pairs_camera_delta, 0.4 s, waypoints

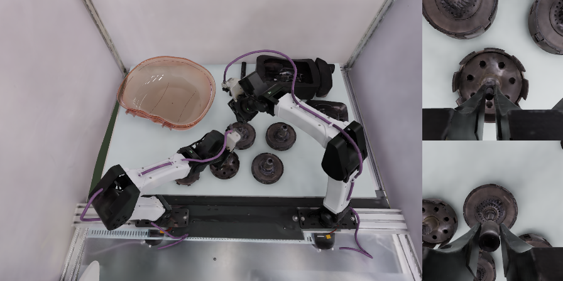R 115 -92 935, -38 4 92, 67 -68 31, 25. L 54 65 940, 56 -9 83, 67 64 -38, 9. Camera 950, -6 -46 -88

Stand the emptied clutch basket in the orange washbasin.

R: position x=+0 y=+0 z=+0 grip=-25 | L: position x=+3 y=-21 z=-31 rotation rx=+0.3 ry=+0.1 rz=+0.0 grip=-9
